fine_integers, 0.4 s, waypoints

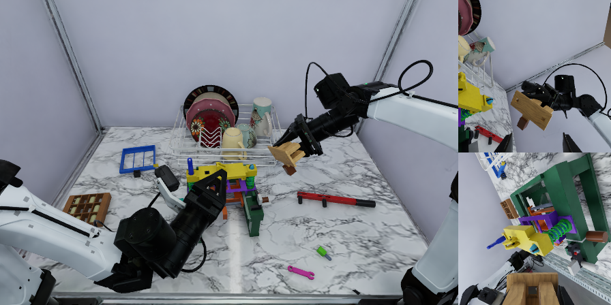R 321 -134 239, 1 79 -61, -34 -57 -75, 34. L 169 26 278, 88 -46 16, -32 -29 90, 43. Camera -186 11 652, 77 -1 -64, 0 -100 2
32073,-13403,23890,-21998,3898,1809,3377,16939,2600,27819,14433,5052,12320,4324

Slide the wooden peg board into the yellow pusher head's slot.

29920,-7735,26797,-20885,5426,5192,0,16960,3321,28016,14049,5578,12127,4374
